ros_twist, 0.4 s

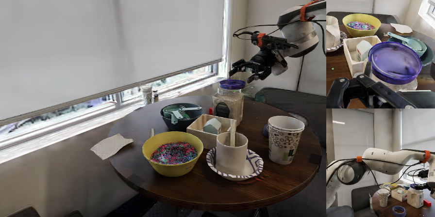R 682 -135 179, 24 91 -33, 97 -21 12, 88. Camera 292 618 401, 69 -62 -38, -69 -72 -7

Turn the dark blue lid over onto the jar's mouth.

twist: {linear: {x: -0.015, y: -0.016, z: -0.037}, angular: {x: 0.47, y: 0.06, z: -0.15}}
gripper: {position: 0.088}
